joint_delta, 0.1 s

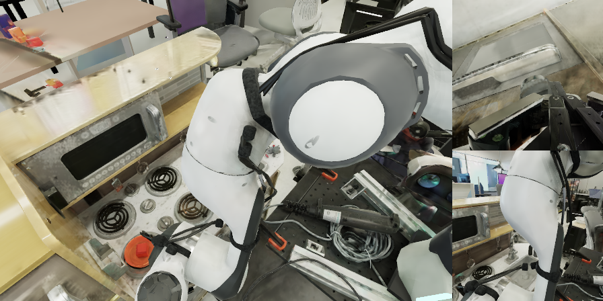R joints 22 68 18 -100 -87 155 130, 414 395 -15, 22 -2 -97, 32 95 5, 0. Camera 204 388 755, 46 -47 -75, -71 -70 0

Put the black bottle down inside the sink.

R460376542385577462435500
